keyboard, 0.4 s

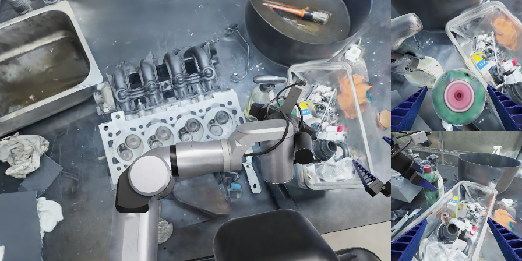R 452 816 206, -54 26 80, 82 -4 57, 103. L 244 863 328, 30 73 61, 90 0 -44, 103. Camera 1034, 0 95 30, 100 0 0

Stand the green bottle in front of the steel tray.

L> s1 x3
